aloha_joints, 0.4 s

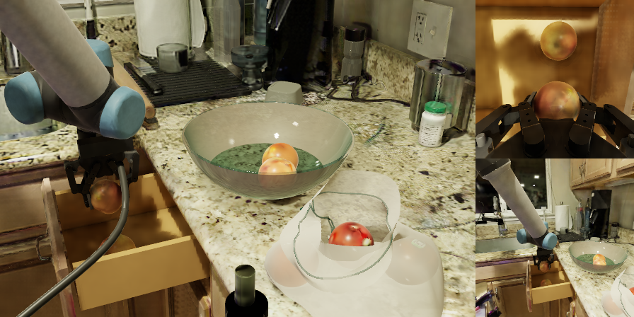R joints -162 -59 115 -147 -90 125, 469 292 -69, 0 0 -100, -96 29 0, 55. Camera 80 -570 488, 57 68 -46, 77 -64 0
[-2.829, -1.022, 2.013, -2.560, -1.573, 2.177, 0.64]

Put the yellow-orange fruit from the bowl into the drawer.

[-2.830, -0.967, 2.018, -2.619, -1.572, 2.176, 0.38]
